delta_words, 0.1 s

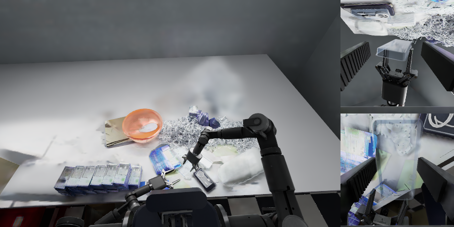R 113 1149 538, -20 98 -2, 70 13 -70, 62. L 36 1161 487, 85 22 49, -50 1 87, 74. Camera 1280, -1 74 67, 100 1 0

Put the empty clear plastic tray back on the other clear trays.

R right 9 down 6 away 12 tipaway 2 ccw 8 tipright 1 close 4 L tipaway 0 open 1
